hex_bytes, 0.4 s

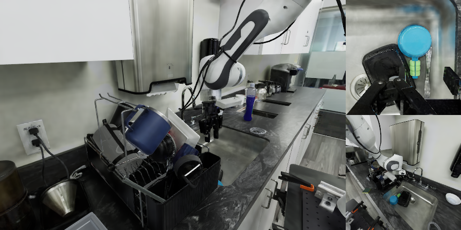R 168 355 675, 6 98 -16, -74 -6 -66, 58. Camera 472, 0 34 94, 100 1 0

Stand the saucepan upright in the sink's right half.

6C6858BD78AD7B379F55E
